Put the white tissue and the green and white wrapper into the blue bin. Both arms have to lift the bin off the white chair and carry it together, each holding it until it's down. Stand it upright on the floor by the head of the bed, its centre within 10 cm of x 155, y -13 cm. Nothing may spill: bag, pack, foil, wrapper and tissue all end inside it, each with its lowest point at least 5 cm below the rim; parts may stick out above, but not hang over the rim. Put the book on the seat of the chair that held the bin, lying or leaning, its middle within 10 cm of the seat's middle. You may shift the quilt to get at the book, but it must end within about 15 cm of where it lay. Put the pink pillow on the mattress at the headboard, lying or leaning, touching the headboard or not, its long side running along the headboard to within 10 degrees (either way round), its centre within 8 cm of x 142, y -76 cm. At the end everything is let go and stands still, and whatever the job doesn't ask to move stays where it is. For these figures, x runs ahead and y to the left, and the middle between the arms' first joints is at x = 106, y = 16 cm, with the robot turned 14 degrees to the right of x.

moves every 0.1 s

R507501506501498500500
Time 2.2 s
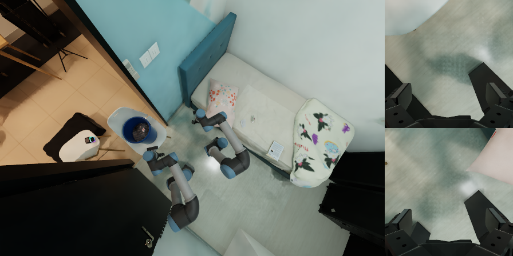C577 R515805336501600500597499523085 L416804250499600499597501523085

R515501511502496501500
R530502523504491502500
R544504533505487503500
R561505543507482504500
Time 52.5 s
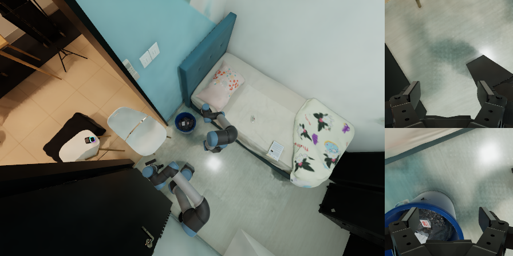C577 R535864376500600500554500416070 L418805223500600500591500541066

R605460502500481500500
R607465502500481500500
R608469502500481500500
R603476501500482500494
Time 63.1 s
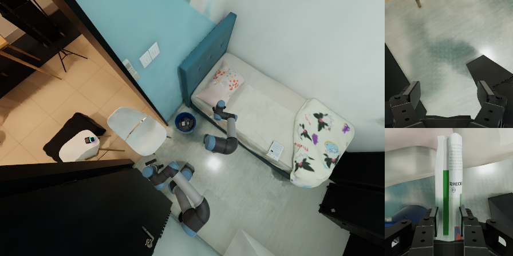C577 R565849379500600500564500424023 L418805223500600500591500541066

R393528495499519500490
R392532494499519500490
R392537493500520500490
R393541492500520500490
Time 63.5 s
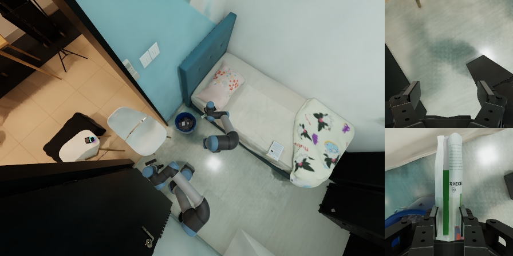C577 R539856377500600500551500414023 L418805223500600500591500541066

R394544491500520500490
R395546491500520500490
R395548490500519500490
R395549490500519500490
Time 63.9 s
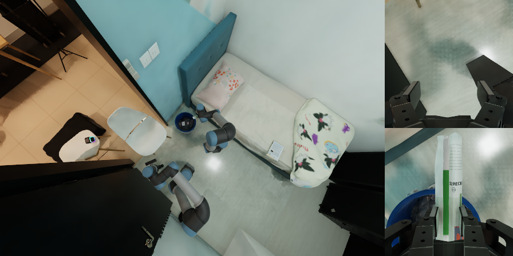C577 R514867375500600500536500407023 L418805223500600500591500541066

R395549490500519500490
R396550490500519500490
R403546491500518500490
R411543491500517500490
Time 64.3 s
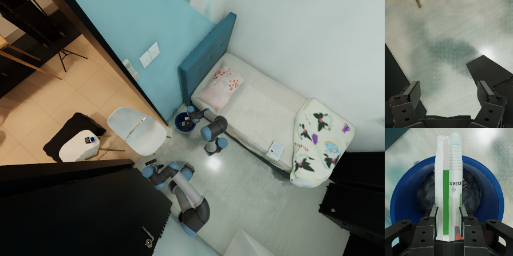C577 R489877373500600500521500402023 L418805223500600500591500541066

R428536492500514500490
R444529494500511500490
R463520495500507500490
R478513497499504499490
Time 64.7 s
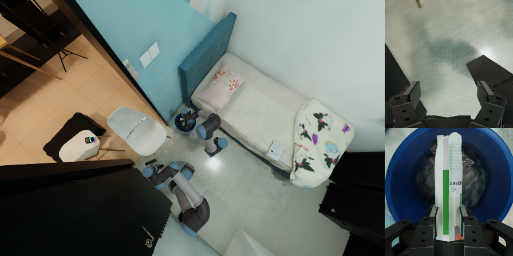C577 R475884371500600500512500401023 L418805223500600500591500541066

R488508498
R495505499
R498504499
R500503499
